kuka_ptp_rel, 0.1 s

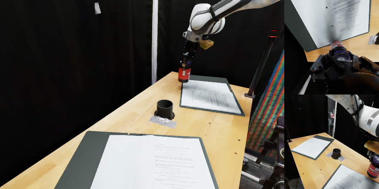R joints -24 42 8 -80 -2 128 -20, 724 -214 149, 12 3 -99, -4 100 2, 71. Camera 358 661 474, 55 -67 -50, -77 -63 -1

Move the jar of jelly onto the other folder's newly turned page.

PTP_REL {A1 0.84, A2 -0.88, A3 0.20, A4 -1.18, A5 -0.09, A6 0.34, A7 1.17}
GRIP(30.6)
